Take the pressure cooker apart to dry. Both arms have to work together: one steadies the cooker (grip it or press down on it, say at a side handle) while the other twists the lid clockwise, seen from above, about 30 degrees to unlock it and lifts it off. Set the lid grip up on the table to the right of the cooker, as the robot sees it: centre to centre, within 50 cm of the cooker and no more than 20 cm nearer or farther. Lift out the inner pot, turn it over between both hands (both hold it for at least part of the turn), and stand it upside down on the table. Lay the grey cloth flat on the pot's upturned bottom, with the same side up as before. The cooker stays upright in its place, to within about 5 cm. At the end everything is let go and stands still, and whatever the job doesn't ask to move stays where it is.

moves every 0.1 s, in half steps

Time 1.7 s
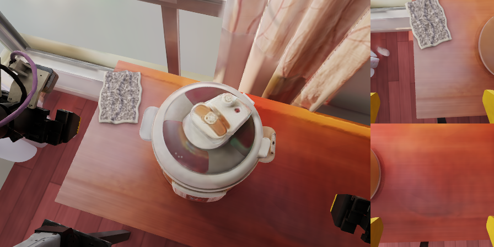C570 R586628258515588545595499470093 L431626306514588546595500470093

R490498506503494501479 L506504500500498494465
R478494511504490500479 L513508499498496486465
R460488523510480503489 L523516499498494473481
R442482532516472502500 L535520497497492460500
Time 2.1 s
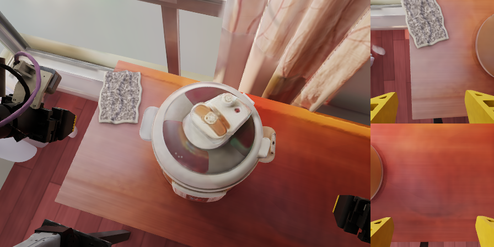C570 R584628259513588546596499474073 L432629306518588543596495471059

R431476538521466504500 L541516494498488451500
R424472541524464506500 L543508495501486448500
R421466540526462507500 L548504496504486445500
R419462539528460506500 L549504498504486445500
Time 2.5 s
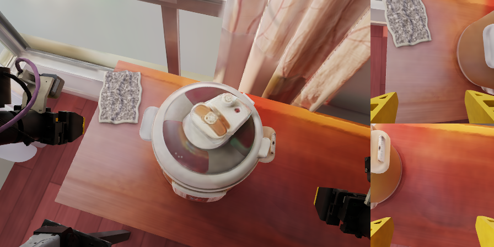C570 R574626265504585552599503489073 L437635305533585542594474479059

R418462537528460506500 L549502500504486445500
R418462537528460506500 L548500502503486443500
R416464538527460504500 L549500504503486443500
R417464540527460504500 L547498505503486443500
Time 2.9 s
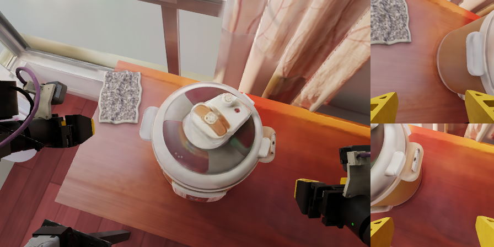C570 R563624271492580559600505506073 L443639304549576543587452487059

R417464540528462506500 L549496504503488443500
R419464539528462506500 L547494505505488442500
R420466541526464507500 L545492505505488442500
R418466542526464507500 L545490505505488442500
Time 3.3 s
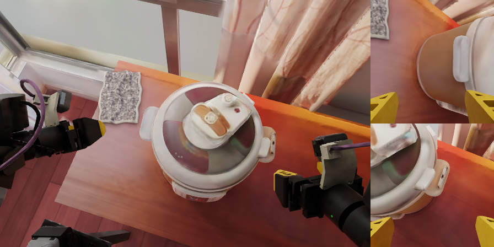C570 R552621276481574564597506522073 L449644304562564545574432495059

R417470544524464506500 L545486505505488444500
R417476546522464506500 L545486505505488444500
R418480548522466506500 L547484505505490444500
R420478547522466506500 L549484504505490444500
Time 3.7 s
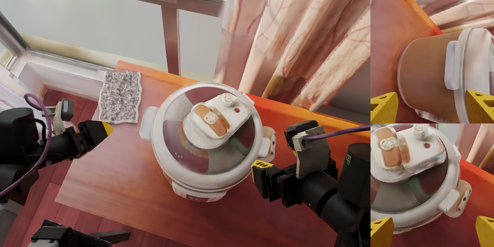C570 R541619282471569566593505536073 L453649304570550550556417505059

R417476546522466506500 L549482504507492443500
R417478546522468506500 L547478505507492443500
R438478534519474505500 L535468507511494457500
R444474531519476505500 L533462506512496461500
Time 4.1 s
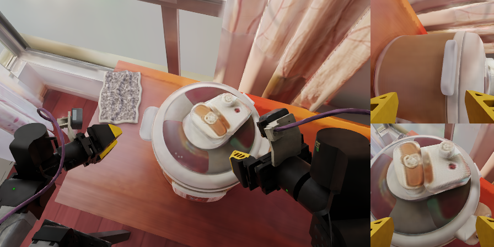C570 R532620288462565566589504546073 L459653304576536554536407510059

R447472528519478505500 L530460505513496462500
R443476529517476506500 L528472500512496465500
R453476523515480505500 L520472501511496474500
R459472521515482505500 L515468505513494478500
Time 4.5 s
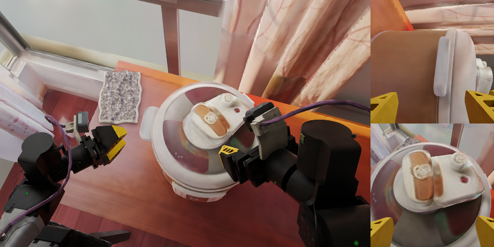C570 R527620291458564565586504551073 L463653303580525554523403511059

R462468518517482504500 L511468506513492480500
R459464516517482506500 L510478504510492481500
R461462516519482505500 L509482505509492484500
R461460516517484506500 L507480506509494484500
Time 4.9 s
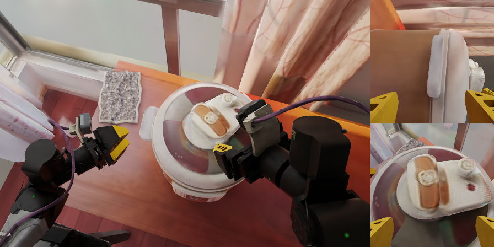C570 R524621292456563564584504554073 L464653303581519556515402511059

R463462515517484506500 L507482506509494484500
R464462517517484504500 L507488506507494484500
R467464513517484504500 L507488506506494489500
R472462511515486505500 L504484505508494493500
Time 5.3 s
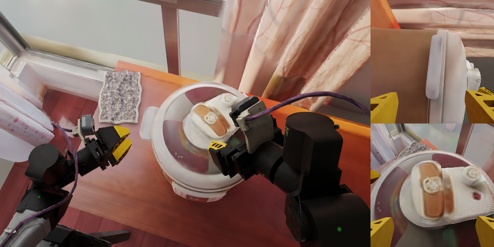C570 R521621294454562564582503557073 L466653303581514557510401511059

R477462507515488505500 L500482506509494494500
R479464506515488505500 L500486504507496495500
R481464506515488505500 L499490503506496498500
R480466504513488506500 L499492503506498498500
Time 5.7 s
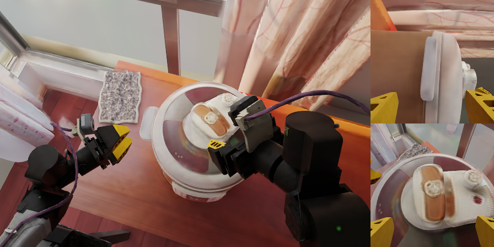C570 R520619294452560564581502558073 L466652304580512558508401510059

R483470505512490504500 L499494503
R488478503508494503500 L500496500
R493492503
hold
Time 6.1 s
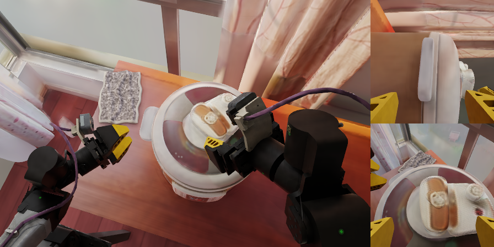C570 R518616295449556565579501561073 L466651304580510559507401508059

hold
hold
hold
hold
R496510506 L515506511
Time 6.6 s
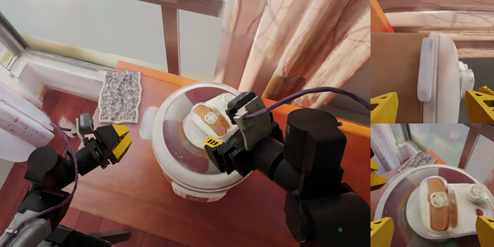C570 R518616295449556565579501561073 L466651304580510559507401507059

R491518515 L529510523
R480536530 L539508534
R477552539497500499500 L536496542504496499500
R484552535 L523474536511494496500
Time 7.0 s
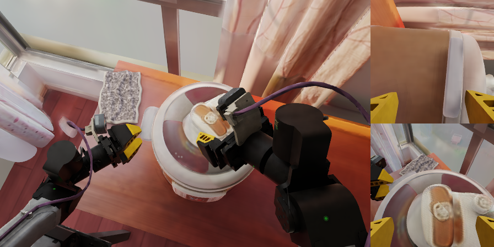C570 R514618299446555564577500564073 L472658306581516557510402514059

R489556532495504498500 L516456534516494496500
R492550529495506498500 L511462528513496495500
R493546526497506499500 L512466525511496496500
R496546523495508498500 L511470522509498496500
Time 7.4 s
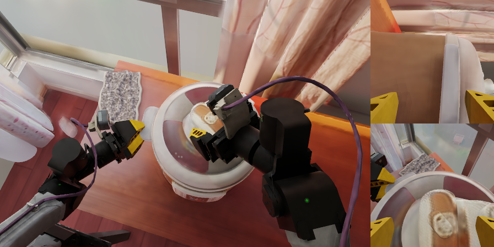C570 R511623302445554564576500565073 L474658309580515558509401512059

R501546519495508498500 L513472523509498496500
R503542518495508498500 L514472524509498496500
R506542515495510498500 L517474526509498496500
R505544513495510498500 L513470521509498496500
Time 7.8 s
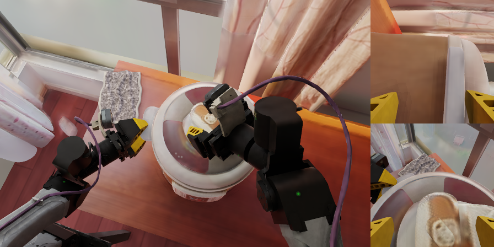C570 R510625304445554564575500566073 L475659310580515558509401512059

R507546512492510497500 L507468519509498496500
R507544512492510497500 L504468516509498496500
R509538511493510499500 L503470514509500496500
R512536508493510499500 L503470514507500497460
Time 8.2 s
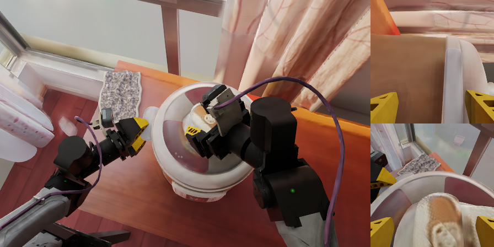C570 R509627305445554564575499566073 L476657311580513559509401510050

R511534506492510497500 L503472514507500497460
R510532504492510497500 L502484510504500499460
R512530504492510497500 L499508503496500501480
R512530504492510497500 L498508501496500501484
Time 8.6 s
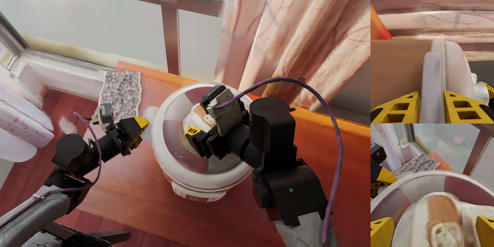C570 R509629305445554564576499565073 L476654312580509559507400505018

R512526504493510499500 L500508500494500500484
R508518503496508500500 L500508500494500500484
R505508502 L500508500
R504508499 L500508500
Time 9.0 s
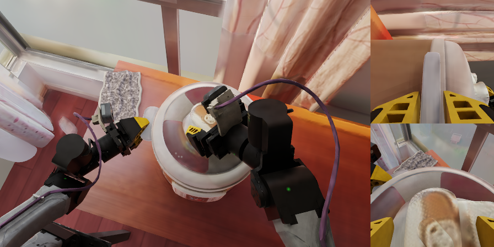C570 R510630306447555565578500563073 L476654312580509559507400505018

R502508495 L500508500
R502508495 L500508500
R502508495 L500508500
R501508493 L502508499
R501508493 L502508499
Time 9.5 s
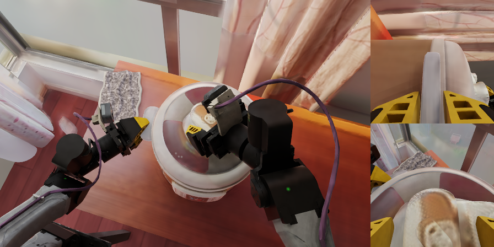C570 R510630306447554565578500563073 L476654312580509559507400505018

R502508495 L500508500
R501508493 L500506500
R501508493 L500506500
R501508493 L500504500
R501508493 L500504500
R502508495 L500504500
R501508493 L500504500
R501508493 L500504500
R502508495 L500504500
R500506496 L502504499
R500506496 L500504500
R501504497 L500504500
R501504497 L500504500
R501504497 L500504500
R501504497 L500504500
R501504497 L500504500
R501504497 L500504500
R501504497 L500504500
R501504497 L500504500
R501504497 L500504500
R499504498 L500504500
R499504498497500499460 L500504500
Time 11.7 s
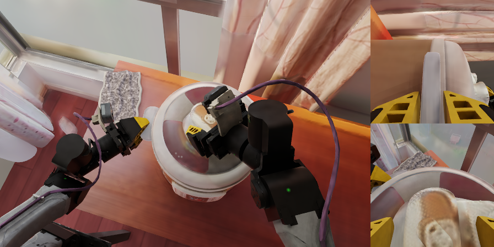C570 R511630306448555566578500562063 L476654312580509559507400505018

R499504498497500499460 L500504500
R497504499496498501460 L500506500
R503504501498500501460 L500504500
R503504501498500501460 L500504500
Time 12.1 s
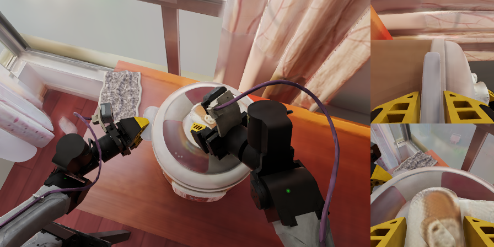C570 R510630306448555565578499563048 L476654312580509559508400505018

R501504502497500499460 L500504500
R498492505501514502490
R496478510504526505490 L502502499
R499474513505540507490
R500470517507550508490
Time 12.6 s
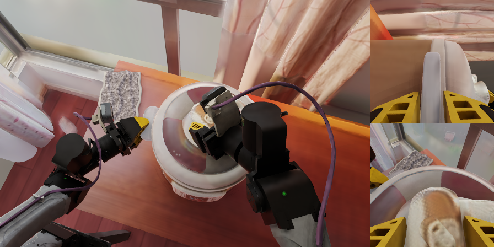C570 R510630306454556569583499556049 L476654312580509559508400505018

R502470516510554509490
R503470518512554508490
R504472516514554507490
R504472516514552507490
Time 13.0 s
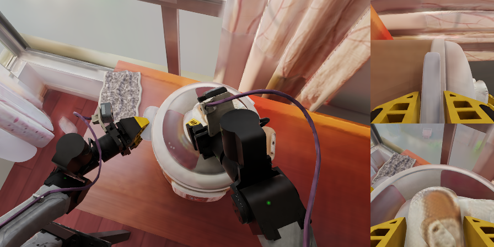C570 R511630306472557577594499535049 L476654312580510559508400505018

R502472516516552507490
R502472516516552507490
R500458522520538507490
R498444527525526507490
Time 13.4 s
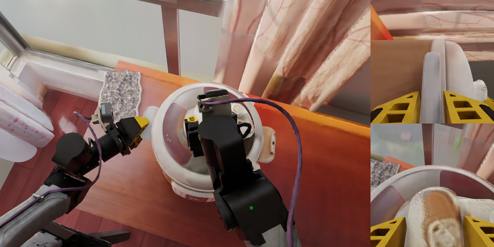C570 R512630307488556582599498516049 L476654312580510559508400505018

R496426527526514507490
R494410528529510508490
R495386526526508507490
R494360524526506507490
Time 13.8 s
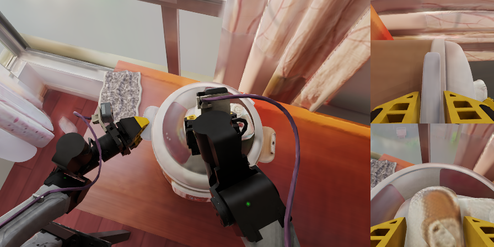C570 R512630307492561579599498513049 L476654312580510559508400505018

R495336519529506508490
R495338519538504508490
R495340519548502511490
R496340521553502513490
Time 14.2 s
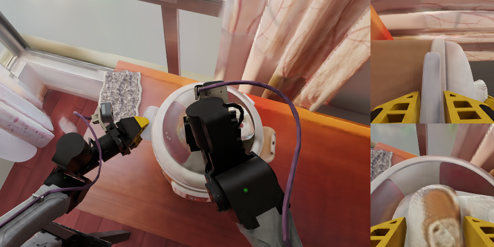C570 R512630307494568573599496511049 L476654312580510559508400505018

R494340522555502514490
R494340522555502514490
R496340521555502514490
R494342522555502514490
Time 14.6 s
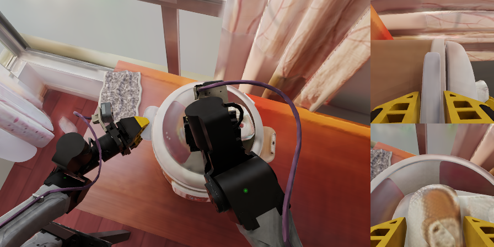C570 R512629306495569573599495511048 L476654312580510559508400505018

R494348524554500515490
R495354526554500515490 L497504499
R495334526550500517490 L497504499
R497342529549502519490 L497504499
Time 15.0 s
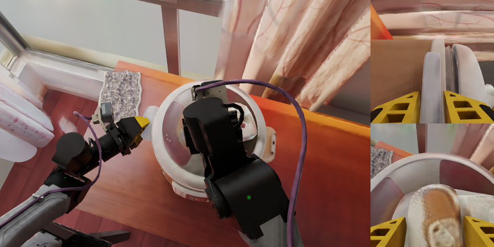C570 R512623304496568573599493513048 L477653312580510559508400506018

R495356536549504521490 L497504499
R512384536542504520490 L497504499
R532404526532504520490 L497504499
R526408526532502520490 L497504499
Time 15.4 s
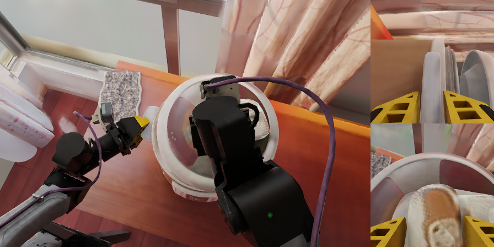C570 R516615301498567574599491511048 L477653312580510559508400506018

R542410524535502523490 L497504499
R549414519538500524490 L497504499
R552422511538498524490 L497504499
R558436509534496521490 L497504499500500500530
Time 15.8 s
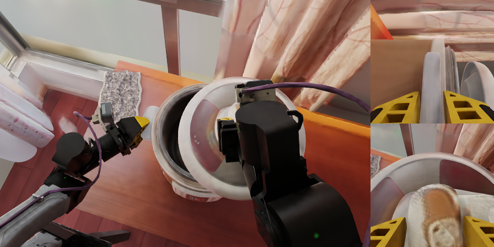C570 R529612296501567574600492506048 L476654312580511559507401508020

R555450514532494520490 L497504499500500500530
R548460524529492518490 L499500498506500504523
R544466530529490518490 L496478500528502510500
R542468530531490518490 L488478498533504513500
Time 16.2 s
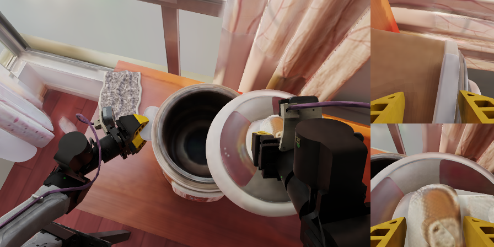C570 R544612290504569572600493502048 L476657312580515559503402522046

R542464530533488517490 L484476498534504514500
R547460531535488516490 L476476494535506516500
R548456533536486516490 L467474492533506519500
R549458536538486513490 L463472489536510520500
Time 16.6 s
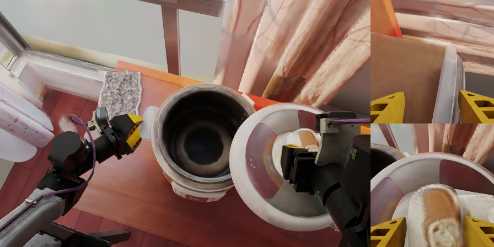C570 R557614284505571570600495498048 L471657312577518561504403524046

R549462536537484511490 L472466485536516526500
R550466538537482511490 L481456486541520531500
R549466541537482511490 L488446487542524535500
R551472540536480509490 L499428496545526538500
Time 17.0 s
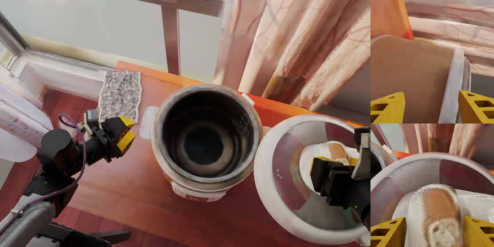C570 R570616278507572569600497493048 L466658310576527559512405527046

R551478542537480507490 L507420501548528543500
R550482543537478507490 L512422502546528544500
R544498545538478504490 L511428500545530547500
R539508549540478503490 L511434500543530547500
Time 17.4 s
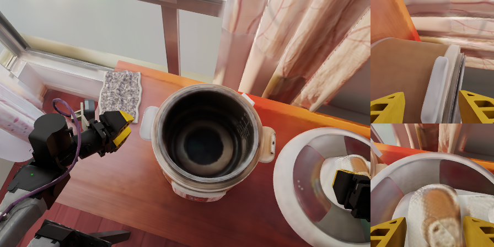C570 R581622273507575566600499491048 L466651311575537555528407524046

R536514552542478502490 L510436503543528547500
R530518559546478501490 L513440506543528547500
R528518569551478497490 L514448507541528548500
R523516573552478494490 L513452512539528549500
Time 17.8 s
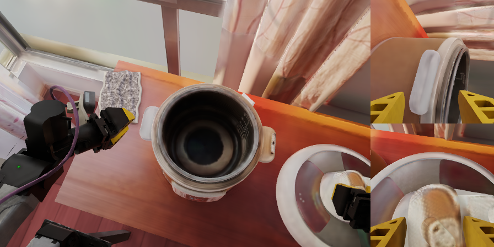C570 R586635268505577563599501490048 L467646310572548551545413519046

R521518573552478494490 L514456514539526549500
R521520573552480494490 L517456515541528548500
R522520571553482494490 L517458517540528546500
R523524568552482494490 L518458519538528547482
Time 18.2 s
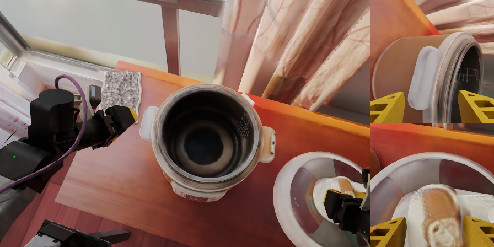C570 R588649267506578563600501490048 L468643309565560547561422515043

R523524568552482494490 L519458520538528547482
R523522568553482494490 L520458522538530545490
R522522566553482492490 L520462522538530545500
R522524565553482492490 L522466523536530546500
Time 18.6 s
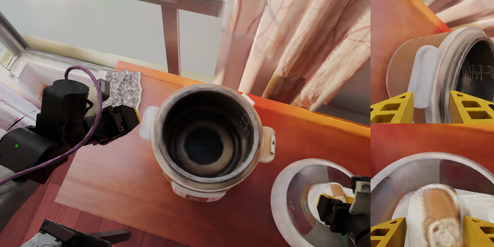C570 R591663266506577563599501489048 L470642309555570545575435510029

R522522565553482492490 L524466523535532544500
R524526566553482492490 L528466526535532544500
R524530566551482492490 L528468527533532545500
R522526566549482493490 L529470525532532543500
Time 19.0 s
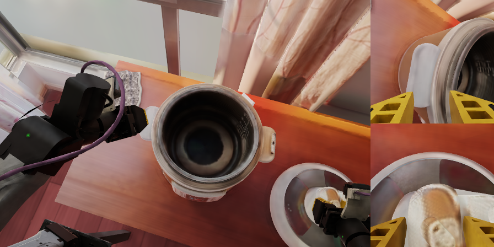C570 R593674265509576565599499488048 L474641309544579543586450504029

R517516569547482494490 L532472526531532546500
R512506568545480495490 L534474525531534550500
R509496572545480495490 L539474527529534555500
R509496572546480497490 L541478527528536558500
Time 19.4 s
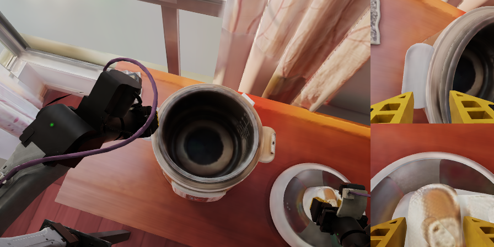C570 R596680267510574566599498488048 L479640309529586543595469496029

R505502567544480497490 L536486526524534555500
R500506558540482499490 L531492524522532549500
R497508551538482502490 L524492523521530541500
R492508544534482504490 L520488524519528531500
